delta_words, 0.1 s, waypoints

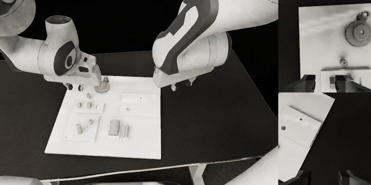R 141 555 562, 0 100 0, 91 0 41, 38. L -234 645 637, -2 100 2, 99 2 -11, 27. Camera 726, 0 73 69, 100 0 0

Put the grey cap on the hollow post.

R right 0 cw 1 open 2 L left 39 up 39 near 50 tipnear 1 cw 2 tipright 1 open 5
